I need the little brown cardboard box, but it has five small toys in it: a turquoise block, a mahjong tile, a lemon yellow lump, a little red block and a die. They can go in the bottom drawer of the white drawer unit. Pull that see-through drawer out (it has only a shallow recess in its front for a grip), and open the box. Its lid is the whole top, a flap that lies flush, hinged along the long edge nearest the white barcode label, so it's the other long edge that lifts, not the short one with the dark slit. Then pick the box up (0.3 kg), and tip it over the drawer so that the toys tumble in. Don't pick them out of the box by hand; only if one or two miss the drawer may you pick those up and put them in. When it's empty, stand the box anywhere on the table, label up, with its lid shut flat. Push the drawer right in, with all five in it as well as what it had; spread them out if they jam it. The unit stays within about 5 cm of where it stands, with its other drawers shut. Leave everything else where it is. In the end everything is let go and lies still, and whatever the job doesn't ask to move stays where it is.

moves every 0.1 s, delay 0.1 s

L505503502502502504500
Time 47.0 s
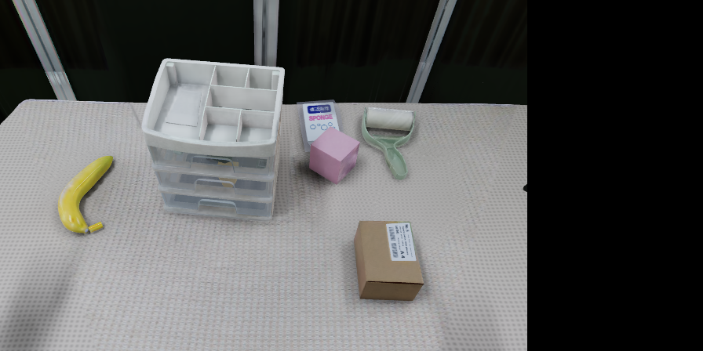C551 R596635334448574542498450587106e617565255 L403634331532580550503446584105e382567255

L509505505503505508500
L521511510506510514500
L527515514508514520500
L534518516510517523493
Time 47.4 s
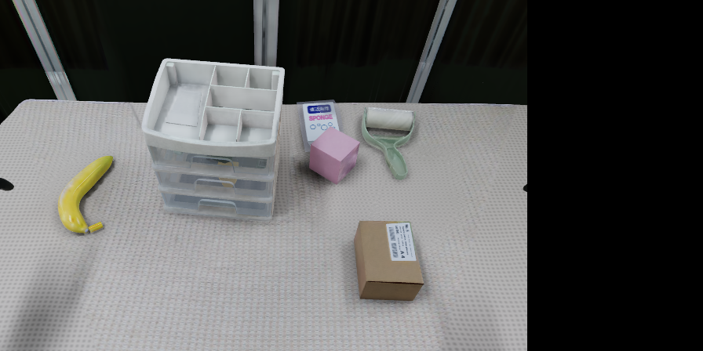C551 R596635334448574542498450587106e617565255 L408637334523582553521443580105e383572257

L534520517510517526493
L537521516510517525494
L536521516510518525500
L536522516510518526500
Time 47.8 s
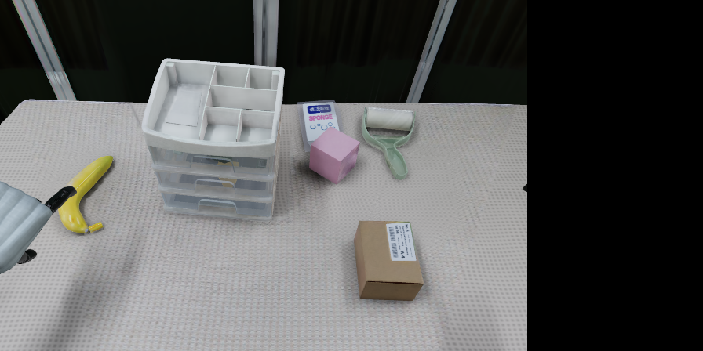C551 R596635334448574542498450587106e617565255 L422645341506578562559447561098e387581266

L535522516510517526500
L536522515509517526494
L536522516509518526494
L536522516509518526500
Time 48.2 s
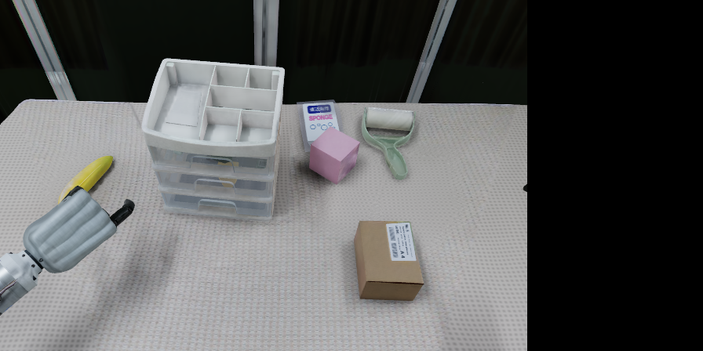C551 R596635334448574542498450587106e617565255 L436653348494568573588469536092e393585276

L534522516510517527500
L535522515509517527500
L535522515509517527500
L532520514508516524500
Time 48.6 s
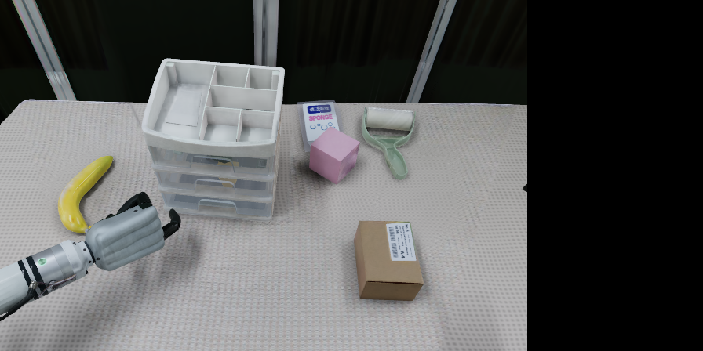C551 R596635334448574542498450587106e617565255 L450661356490552585599504510090e400585287

L528519512507515522500
L518514508505510515500
L511509504503506509500
L504505501501503505500
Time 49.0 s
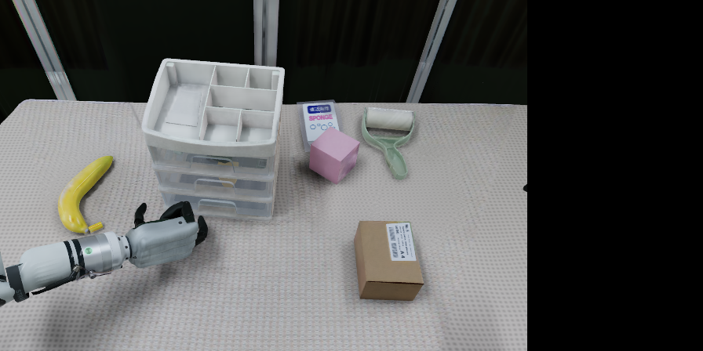C551 R596635334448574542498450587106e617565255 L460667360493541591595529494090e406584295

L502502500
L500502499
hold
hold
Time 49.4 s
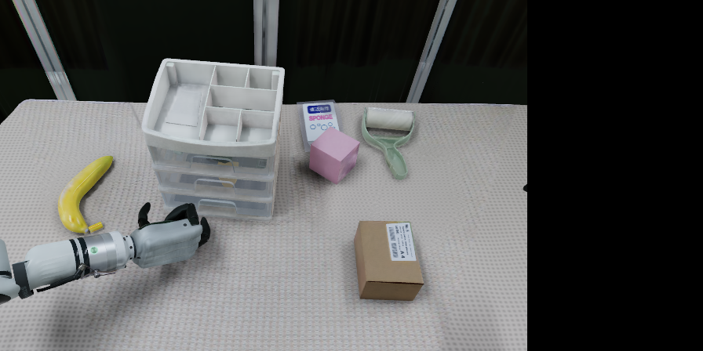C551 R596635334448574542498450587106e617565255 L461668361493540591594532493090e408584296

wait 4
L501504512501500499500
L502507523
L504504523
L504502518
L502501509501501500460
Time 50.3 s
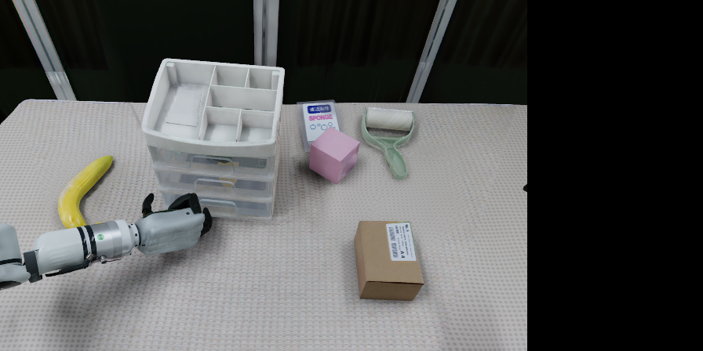C551 R596635334448574542498450587106e617565255 L461670368493540591595531493090e412588298

L502500502501501500460
L502500499500500500460
L501500499500500500460
L501500499500500500460
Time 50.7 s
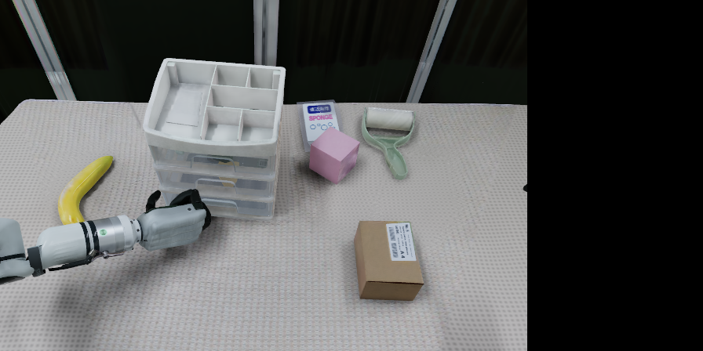C551 R596635334448574542498450587106e617565255 L461670370493540592595532493074e414589298

L500500488
L498500476
L496501461
L494500453
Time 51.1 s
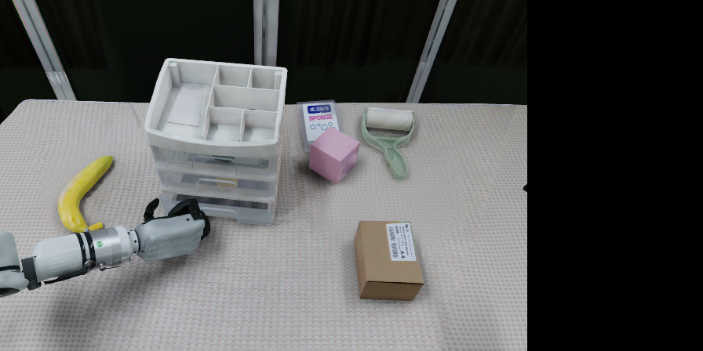C551 R596635334448574542498450587106e617565255 L461670363494539592594532493074e410588296

L494501451
L494501453
L495500464
L495500474
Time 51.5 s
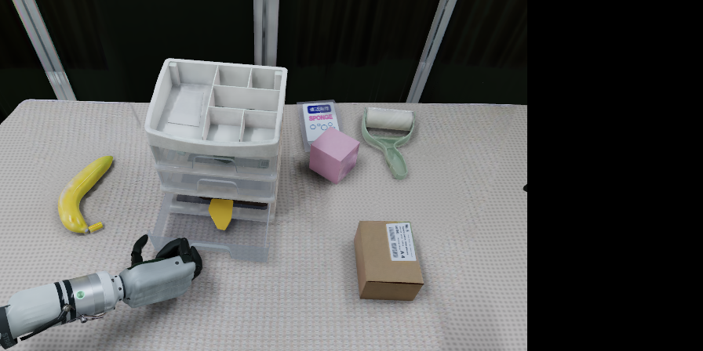C551 R596635334448574542498450587106e617565255 L459670344494539592595532493074e401586289

L497500488
L498500496
hold
hold
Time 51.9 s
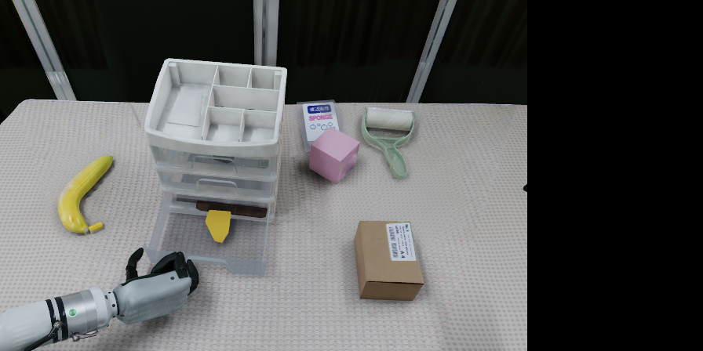C551 R596635334448574542498450587106e617565255 L459670340494540592595532493074e398585286

R495503500501497496500 L499500500500500500518
R490505499503494492500 L499500500500500500518
R479510498506489486500 L498499491500500500514
R472513498508485481500 L497497482500500500505
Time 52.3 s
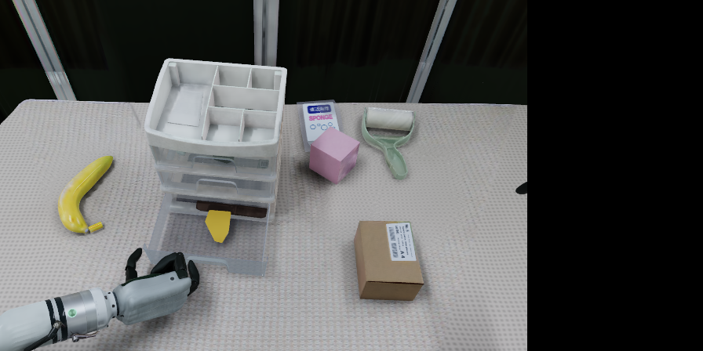C551 R594637334453578541487448584106e616567255 L459670339494539592595532493080e398585285

R465516497508482478500 L485492480499496500506
R464516497509481476500 L472487483499491500506
R463517497509481477500 L456484493500486500509
R464517497509481477500 L449481502500483499508
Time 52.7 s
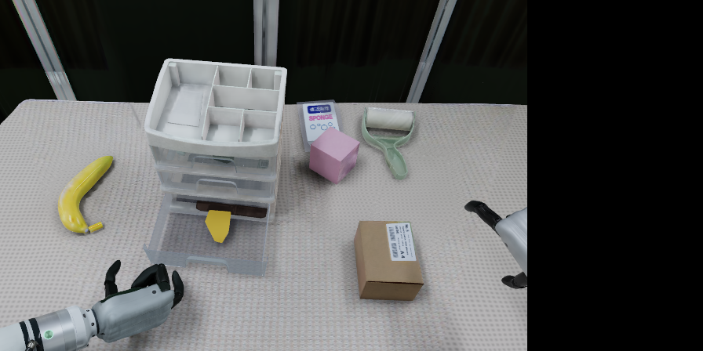C551 R581644333471586542450449570106e615574259 L450667332486540591595532500084e392581279

R464517497509481476500 L445477507500481499511
R464517496509481476500 L446475506501481500509
R464518496508481477500 L450478506501482500510
R464518496508481476500 L455480507501484499508
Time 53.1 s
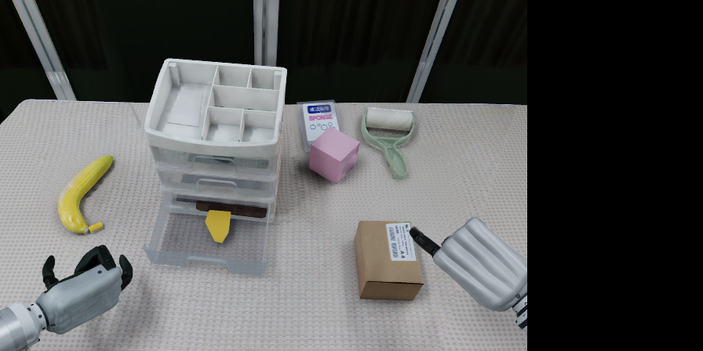C551 R567650332491587549418466545106e612578265 L429658333464540584592532524094e386573270

R467517497508482477500 L469485506501488500507
R469516496507484480500 L480489505501492500506
R478511497504489486500 L492495503500497499500
R485507498502493492500 L496498502
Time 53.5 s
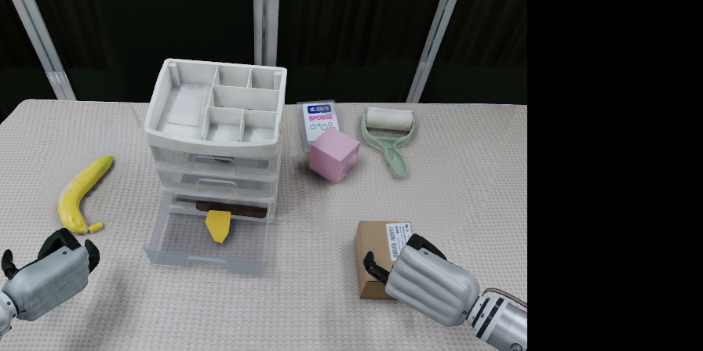C551 R555657331505581559403490522106e610578271 L417653334452540578587532537099e384569266

R495503500501497496500 L499498502
R498502499 L500498502
R499500500 L500499502
L501499502
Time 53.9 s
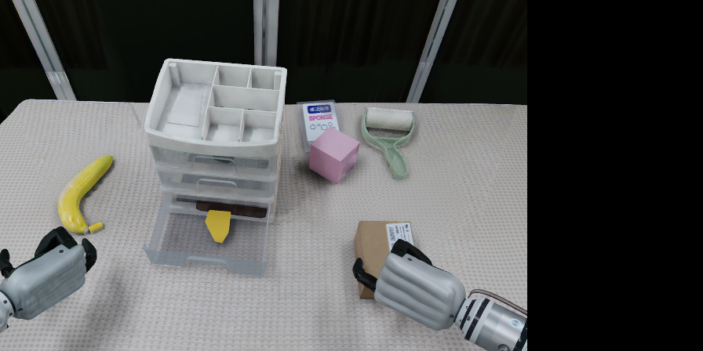C551 R552658330507580560402495517106e610578273 L417653334452540578587532538099e384568266

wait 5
R501508503
R501516507501500500500
R498516505
R496512503
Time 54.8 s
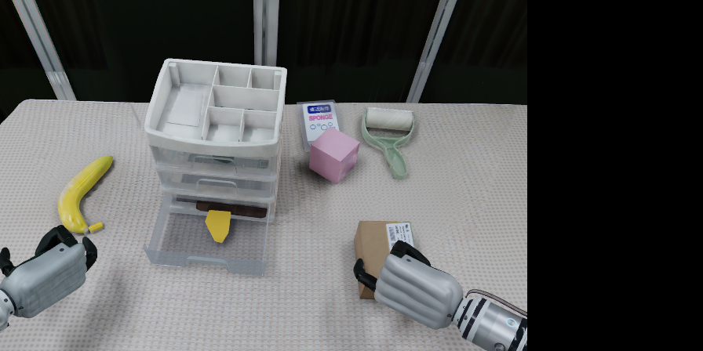C551 R553662332508579560402496518106e608581273 L417653335452540578587531538099e384568266

R497506501500499501464
R497502500500499501464
R498500499500500501480
R497500499500500500481
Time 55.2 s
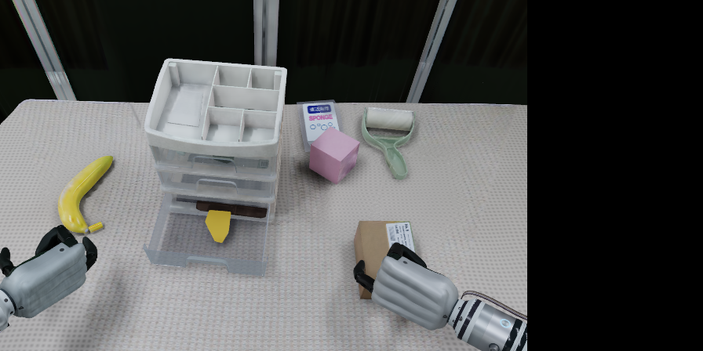C551 R553664333507579561402496517093e607584274 L417653335452540578587531538099e384568266

R498500499500500500481
R499498499500500505490
R500497500500500510490
R500495499501500514490
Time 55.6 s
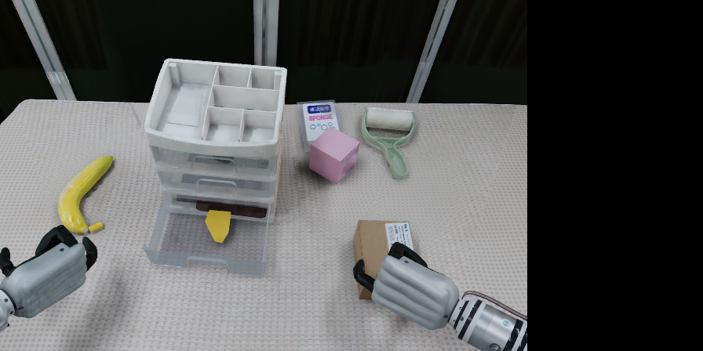C551 R553664333503580560402491517093e606586273 L417653335452540578587531538099e384568266

R500494499501500516490
R500495499501500514490
R500496499501500511490
R500498499501500505516
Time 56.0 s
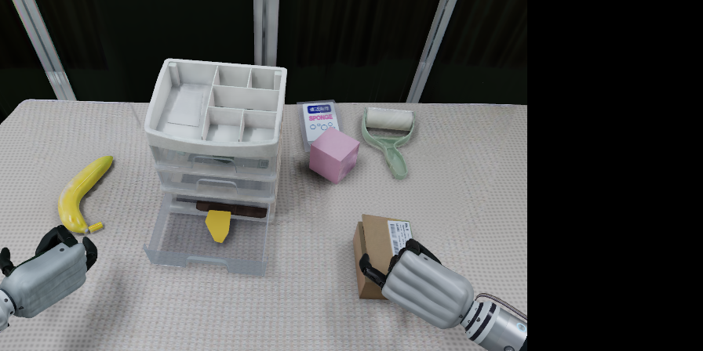C551 R553662333487578561406471517093e603594271 L417653335452540578587531538099e384568266

R499499499500500501516
R499500499500500500512
hold
hold
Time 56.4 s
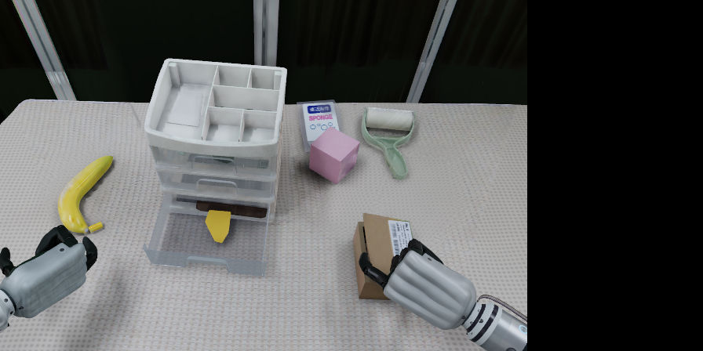C551 R553661333484578561407468517099e602596270 L417653335452540578587531538099e384568266

hold
R500502494502503495500
R500504488503506491500
R507504485503510485500
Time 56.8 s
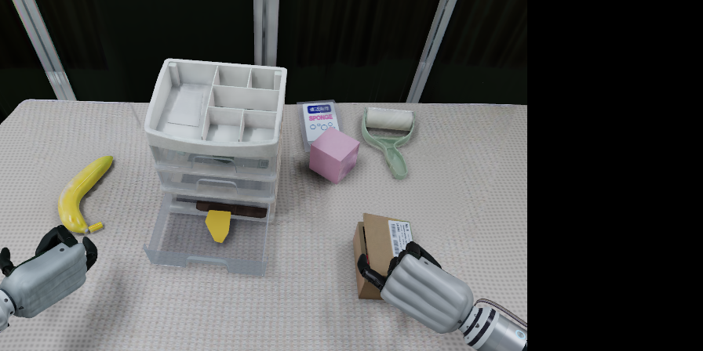C551 R553661331490576564406472518099e603594269 L417653335452540578587531538099e384568266

R513503486505513481500
R518492490503511485500
R520481494502509489500
R528472499503507492500
